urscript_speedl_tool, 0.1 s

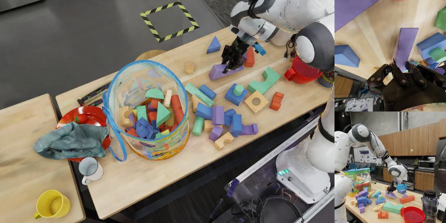R 265 977 718, -43 85 -31, 30 -19 -94, 34. Camera 1030, 0 89 45, 100 0 0

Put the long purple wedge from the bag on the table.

speedl(in_tool([0.002, -0.007, 0.008, 0.00, 0.00, 0.00]), a=5)
rq_move(82)
